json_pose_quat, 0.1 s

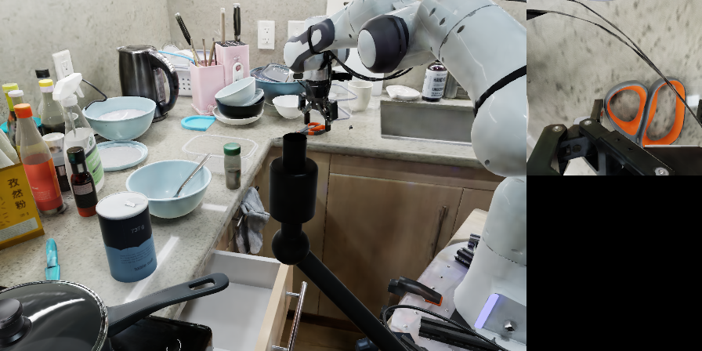R 656 -442 12, -2 -6 -100, -99 14 1, 86. Camera -28 641 523, 57 -67 -48, -76 -65 0
{"arm": {"position": [0.656, -0.442, 0.012], "rotation": [0.028, 0.656, -0.754, 0.015], "gripper": 0.086}}

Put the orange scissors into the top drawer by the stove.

{"arm": {"position": [0.660, -0.443, 0.007], "rotation": [0.024, 0.657, -0.753, 0.022]}}
